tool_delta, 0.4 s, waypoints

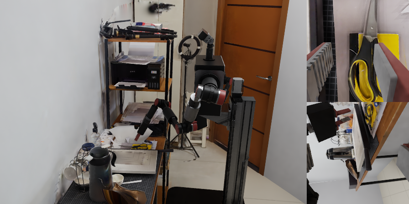R 243 885 1949, -87 17 -46, 15 98 8, 70. L -110 908 1787, -47 88 6, 13 0 99, 35. Camera 1005, 0 34 94, 100 0 0

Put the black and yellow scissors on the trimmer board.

R500500500 L482524519499501501514
